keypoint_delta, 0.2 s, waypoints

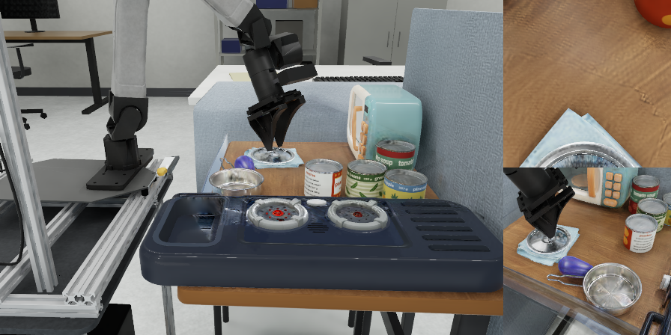R 46 292 866, 35 88 -32, -68 1 -73, 34. Camera 329, 0 37 93, 100 0 0

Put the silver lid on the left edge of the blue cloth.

R501507500497504501490501495
